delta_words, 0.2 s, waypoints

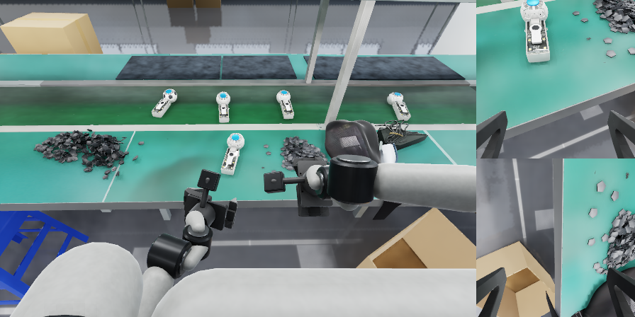R 167 482 352, -1 92 38, 0 -38 92, 89. L -51 533 373, 30 46 84, 94 1 -34, 90. Base. Camera 615, 0 72 70, 100 -1 0

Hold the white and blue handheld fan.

R right 0 tipaway 0 B509500500
